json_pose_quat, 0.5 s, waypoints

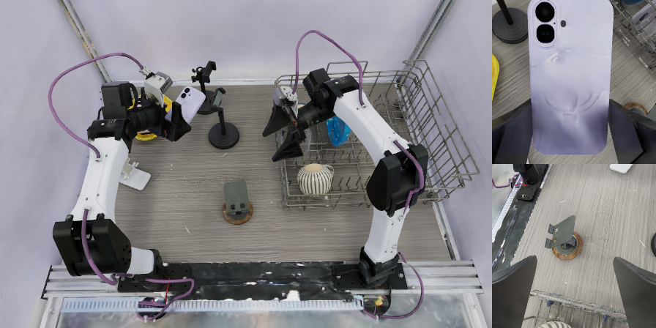R 303 -30 245, -28 91 -32, 96 25 -15, 86. L 375 229 259, 65 -58 -49, -60 -79 13, 75. Camera -173 32 968, 50 1 -87, -1 -100 -1
{"right": {"position": [0.303, -0.030, 0.245], "rotation": [0.497, -0.532, -0.613, -0.307], "gripper": 0.086}, "left": {"position": [0.375, 0.229, 0.259], "rotation": [0.215, 0.827, -0.247, 0.457], "gripper": 0.075}}

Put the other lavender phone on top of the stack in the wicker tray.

{"right": {"position": [0.308, -0.032, 0.245], "rotation": [0.498, -0.536, -0.609, -0.307], "gripper": 0.087}, "left": {"position": [0.468, 0.316, 0.208], "rotation": [0.113, 0.916, -0.069, 0.379], "gripper": 0.035}}
